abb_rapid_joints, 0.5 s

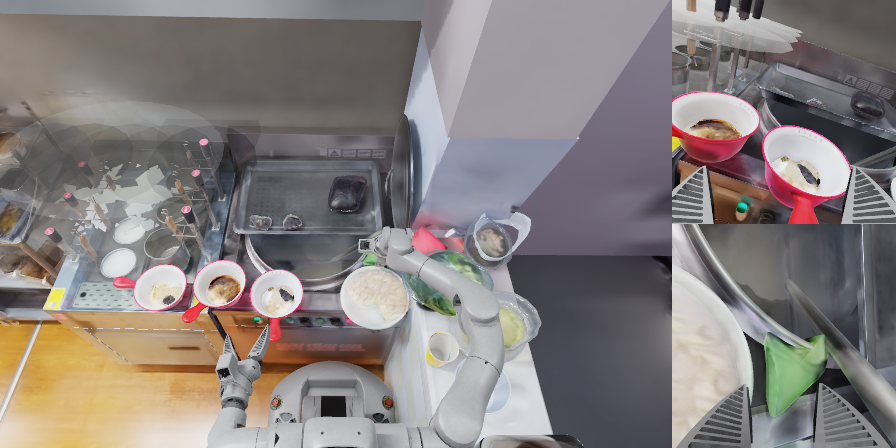R joints 13 -36 -96 -83 12 -48 49, 690 -165 101, 37 3 -93, 93 -6 37, 59. L joints 142 -18 -10 -168 -17 31 -11, 351 266 203, 93 1 -38, 13 -95 29, 119. Camera -94 25 1429, 57 -2 -82, -1 -100 2
T_ROB_R: MoveAbsJ [13.0,-36.0,-96.1,-83.0,12.4,-48.0,48.6], vmax, fine, tool0;
T_ROB_R: g_MoveTo 59.3;
T_ROB_L: MoveAbsJ [142.0,-17.6,-9.9,-167.8,-16.5,31.0,-10.8], vmax, fine, tool0;
T_ROB_L: g_MoveTo 118.8;

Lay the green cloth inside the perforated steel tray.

T_ROB_R: MoveAbsJ [9.5,-37.0,-90.7,-83.6,17.0,-52.6,44.1], vmax, fine, tool0;
T_ROB_R: g_MoveTo 70.9;
